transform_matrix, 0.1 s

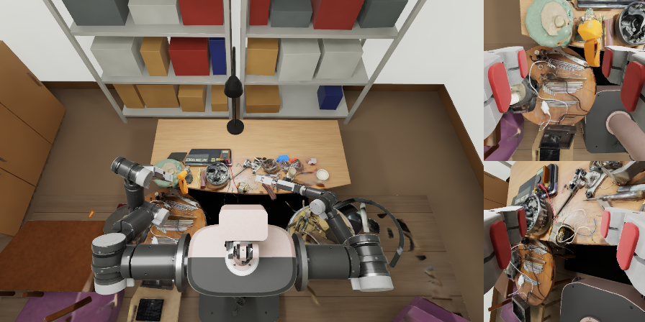R 480 -141 159, 47 61 -64, 4 -73 -68, 106. L 423 405 312, 30 -1 -96, -4 -100 0, 105. Camera -88 9 1494, 46 -1 -89, 0 -100 1
right matrix: 0.883 0.041 0.467 0.480 -0.290 -0.734 0.613 -0.141 0.368 -0.677 -0.637 0.159; gripper: 0.106
left matrix: 0.954 -0.036 0.296 0.423 -0.034 -0.999 -0.010 0.405 0.296 -0.001 -0.955 0.312; gripper: 0.105

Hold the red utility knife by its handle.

right matrix: 0.865 -0.022 0.501 0.467 -0.394 -0.647 0.653 -0.124 0.310 -0.762 -0.568 0.146
left matrix: 0.954 -0.035 0.298 0.423 -0.034 -0.999 -0.010 0.405 0.298 0.000 -0.955 0.312; gripper: 0.106
